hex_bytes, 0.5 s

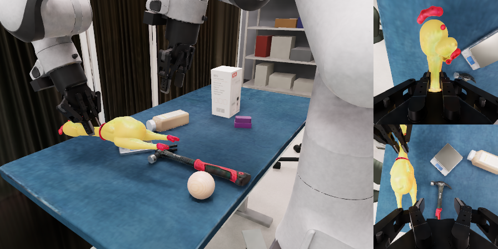R -36 164 659, -19 98 9, 45 0 89, 59. L -238 264 624, 37 91 -17, 38 1 93, 15. Camera 390, 0 38 92, 100 0 0

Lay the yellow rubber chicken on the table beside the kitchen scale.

62F811A4E7DB7018934E5AC67D48D389983D94AFEA
